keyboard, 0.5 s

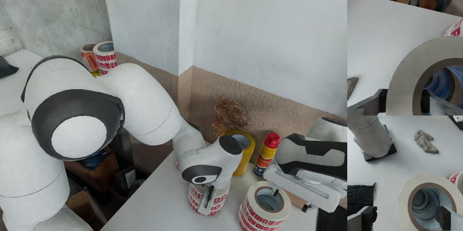R 363 654 350, -17 96 -23, -80 0 60, 77. L 122 737 421, -12 99 6, 36 -1 93, 36. Camera 873, 0 66 75, 100 0 0

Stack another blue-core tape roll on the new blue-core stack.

L> f5 x36
